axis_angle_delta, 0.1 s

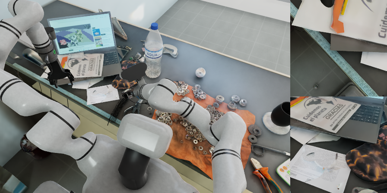R 330 237 64, 32 63 -71, 89 -45 0, 47. L 208 496 102, 0 0 -100, 71 -71 0, 62. Camera -98 -88 711, 54 30 -79, 48 -88 -1

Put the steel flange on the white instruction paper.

right position: -1.7 3.6 -0.1; rotation: 0.15 0.00 0.99 3.0; gripper: 0.3
left position: 0.0 0.0 0.0; gripper: 6.2
